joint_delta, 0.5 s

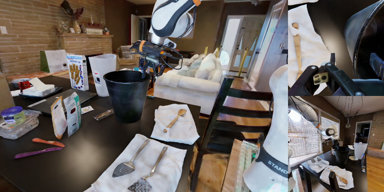R joints 28 -4 -37 -131 -1 138 78, 548 -81 282, 18 1 -98, 98 7 18, 63. Camera 155 496 483, 54 -74 -39, -80 -60 3

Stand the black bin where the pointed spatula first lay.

R501539497502534535475499
